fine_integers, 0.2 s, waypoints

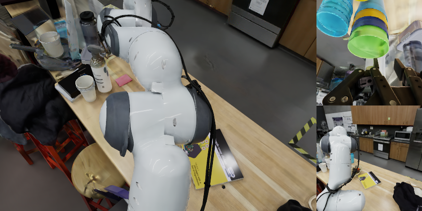R 505 675 280, 27 56 -78, -92 39 -5, 34. Camera -2 -39 821, 43 46 -78, 73 -68 0
50491,67519,28021,-14146,20882,4382,3380

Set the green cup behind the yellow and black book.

51319,69172,28375,-14334,20397,4449,3356
